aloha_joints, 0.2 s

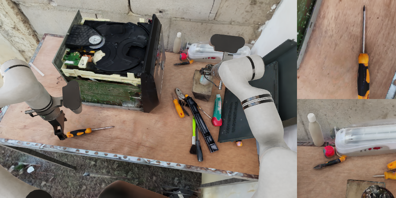R joints -73 -73 18 -30 -69 -66 199, 604 -118 160, 56 9 -82, 16 -99 0, 44. L joints -42 -30 103 100 69 107 205, 237 362 108, -5 9 -99, -87 -48 0, 62. Camera 113 -7 774, 44 13 -89, 29 -96 0
[-0.727, -0.527, 1.805, 1.737, 1.203, 1.868, 3.578, 0.99, -1.282, -1.275, 0.315, -0.526, -1.207, -1.149, 3.481, 0.70]

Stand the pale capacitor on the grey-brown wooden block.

[-0.727, -0.527, 1.805, 1.737, 1.203, 1.868, 3.578, 1.00, -1.294, -1.269, 0.309, -0.561, -1.212, -1.126, 3.501, 0.00]
